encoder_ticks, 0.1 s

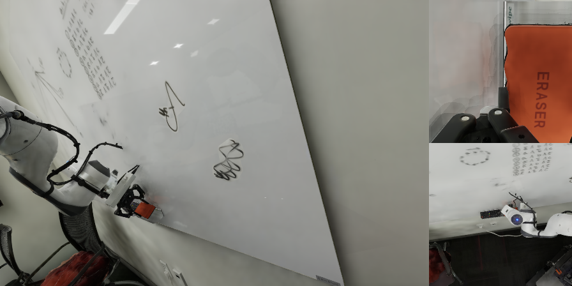R joints -5 35 15 -103 -53 148 -9, 719 74 250, 37 -25 -89, -74 50 -45, 54. Camera -10 -501 614, 95 22 -23, 13 -93 -34
1993,2451,2216,877,1450,3733,1950,54

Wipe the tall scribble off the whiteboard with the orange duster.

2011,2437,2195,861,1413,3749,1999,35
